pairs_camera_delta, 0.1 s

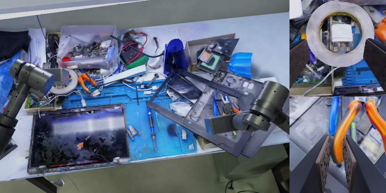R 255 80 872, 5 8 100, 98 -19 -4, 14. L -329 -56 992, -2 4 100, 100 -4 2, 65. Camera 912, 0 -50 -86

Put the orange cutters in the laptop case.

R: position x=+0 y=+0 z=+1 rotation rx=+0.0 ry=-0.6 rz=-0.3 grip=-14 | L: position x=-3 y=+1 z=+1 rotation rx=-0.3 ry=-0.3 rz=-0.2 grip=+1
